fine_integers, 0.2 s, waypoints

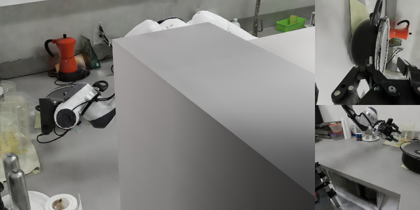R 727 -168 148, 6 -93 -37, 0 -37 93, 55. Camera 570 1456 1025, -11 -87 -48, -99 13 0
72743,-16776,14776,19538,379,598,5535

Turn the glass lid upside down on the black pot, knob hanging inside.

71134,-15025,21626,20667,366,175,6982
